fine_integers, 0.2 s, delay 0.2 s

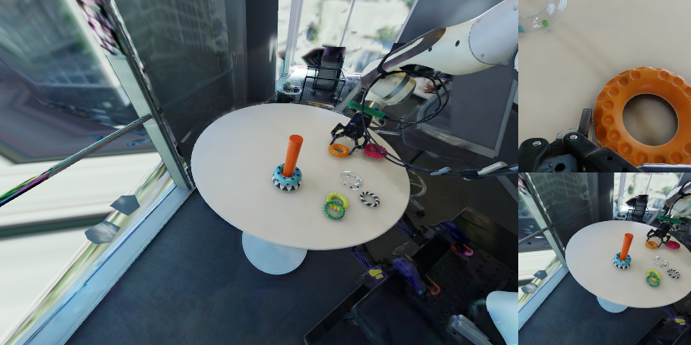R 611 -93 12, -18 69 -70, 97 25 0, 87. Camera 276 507 469, 60 -35 -72, -48 -88 2
61070,-9255,1185,-15007,-19292,-6195,8741

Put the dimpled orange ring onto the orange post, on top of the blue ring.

61295,-9442,1213,-15013,-19312,-6178,8738
